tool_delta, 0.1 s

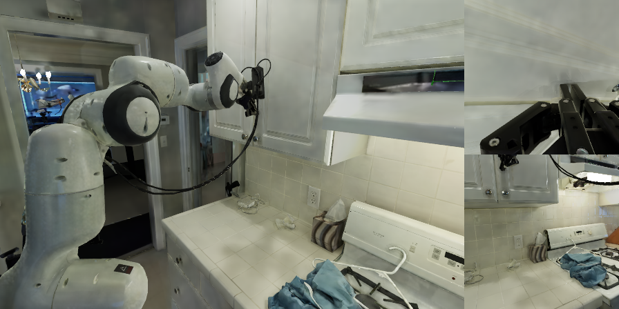R 103 80 1028, 48 54 69, -1 79 -62, 4. Camera 698, 0 26 97, 100 0 0

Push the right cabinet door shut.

R480519465500499502541
